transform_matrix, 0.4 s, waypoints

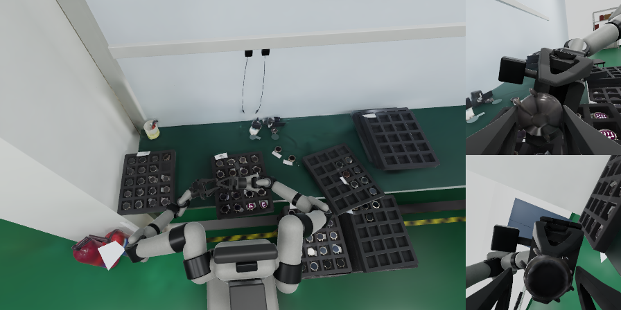R 386 76 181, 4 99 13, 36 11 -93, 57. L 386 89 179, 22 -96 17, -95 -25 -17, 39. Camera -90 33 1316, 49 -3 -87, -9 -100 -1
right matrix: 0.931 0.363 0.036 0.386 -0.081 0.109 0.991 0.076 0.355 -0.926 0.131 0.181; gripper: 0.057
left matrix: -0.205 -0.954 0.221 0.386 0.122 -0.249 -0.961 0.089 0.971 -0.170 0.168 0.179; gripper: 0.039

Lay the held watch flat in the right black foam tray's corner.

right matrix: 0.929 0.368 0.048 0.389 -0.092 0.102 0.991 0.076 0.359 -0.924 0.128 0.179; gripper: 0.028
left matrix: -0.205 -0.954 0.217 0.386 0.112 -0.244 -0.963 0.089 0.972 -0.174 0.157 0.180; gripper: 0.028
